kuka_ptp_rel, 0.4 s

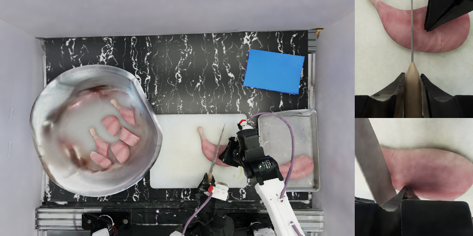R joints 13 100 67 -49 -16 33, 290 -171 57, 6 29 -96, -29 -91 -29, 0. L joints -76 114 76 -14 -46 -41, 210 -118 71, 80 -24 -55, -29 -96 -1, 20. Camera 455 0 852, -2 1 -100, 0 -100 -1

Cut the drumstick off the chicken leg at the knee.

L: PTP_REL {A1 0.61, A2 1.65, A3 0.00, A4 2.09, A5 0.36, A6 0.69}
L: GRIP(0.0)
